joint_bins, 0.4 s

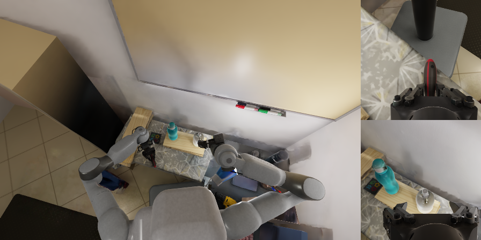R joints 17 14 -35 138 153 -35 79, 417 -204 358, 56 10 -82, 17 -99 0, 89. L joints -5 -55 66 -72 5 -36 75, 407 161 21, -38 -13 -92, -32 95 0, 25. Camera 79 -35 1342, 43 -3 -90, -10 -100 -2

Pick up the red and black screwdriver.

128 128 128 128 128 128 128 255 121 126 142 131 125 127 118 1
